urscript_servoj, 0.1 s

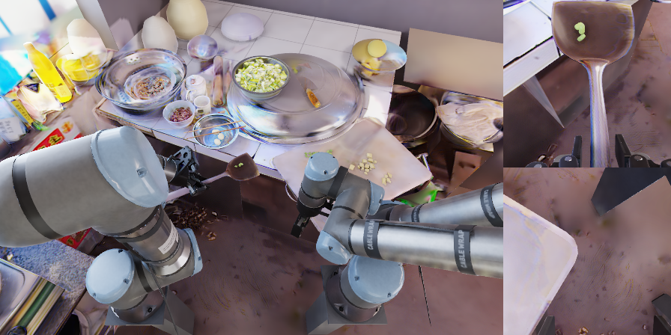R joints -30 -65 -157 -48 94 181, 205 -184 38, -6 3 -100, -85 53 7, 87. L joints -68 -86 -154 -28 55 87, 359 145 51, 24 -53 -81, -91 -42 1, 33. Camera -193 -28 940, 57 1 -82, 0 -100 -1
servoj([-0.5210, -1.1345, -2.7375, -0.8403, 1.6421, 3.1669]) # right
rq_move(1) # right
servoj([-1.1786, -1.5019, -2.6941, -0.4941, 0.9529, 1.5170]) # left
rq_move(158) # left

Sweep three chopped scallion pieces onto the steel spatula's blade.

rq_move(0) # right
servoj([-0.9872, -1.2309, -2.6081, -0.6966, 0.9905, 1.2662]) # left
rq_move(255) # left
